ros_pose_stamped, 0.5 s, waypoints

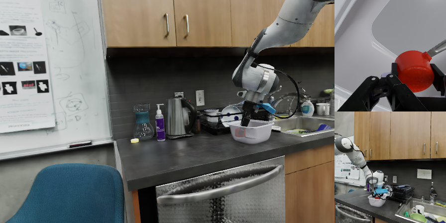R 617 -29 43, 26 23 -94, -71 70 -2, 51. Camera -109 665 282, 92 -37 -11, -38 -92 -8
pose: {position: {x: 0.6171, y: -0.0292, z: 0.0429}, orientation: {x: -0.380, y: 0.908, z: 0.059, w: 0.167}}
gripper: {position: 0.0512}

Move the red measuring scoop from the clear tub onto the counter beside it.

pose: {position: {x: 0.6074, y: -0.0596, z: 0.1339}, orientation: {x: -0.377, y: 0.910, z: 0.066, w: 0.159}}
gripper: {position: 0.0113}
